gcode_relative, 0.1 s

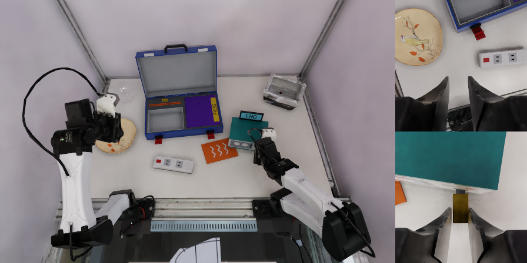R 225 -257 50, 73 -4 -68, -3 -100 3, 19. L 216 305 288, 68 -17 -71, -25 -97 -1, 22. Camera -179 -3 962, 50 3 -86, 0 -100 -3

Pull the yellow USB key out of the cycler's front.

T1 G91 G1 X-2.4 Y7.6 Z2.3 A0.2 B0.2 C1.7 S0.0
T2 G91 G1 X0.0 Y0.0 Z0.0 A0.0 B0.0 C0.0 S22.4
